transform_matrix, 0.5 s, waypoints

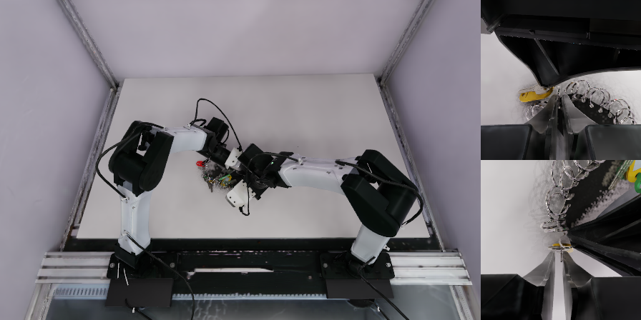R 274 -32 43, 24 30 -92, 63 67 38, 3. L 284 -5 41, -38 -84 -38, -86 47 -18, 2. Camera -115 -1 853, 49 3 -87, 0 -100 -3
right matrix: -0.737 0.631 0.240 0.274 0.675 0.674 0.302 -0.032 0.029 0.384 -0.923 0.043; gripper: 0.003
left matrix: -0.330 -0.864 -0.380 0.284 -0.260 0.470 -0.843 -0.005 0.908 -0.179 -0.380 0.041; gripper: 0.002

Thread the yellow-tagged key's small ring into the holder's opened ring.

right matrix: -0.719 0.655 0.231 0.272 0.694 0.657 0.295 -0.032 0.041 0.373 -0.927 0.042; gripper: 0.000
left matrix: -0.334 -0.861 -0.384 0.283 -0.256 0.475 -0.842 -0.007 0.907 -0.183 -0.379 0.041; gripper: 0.000
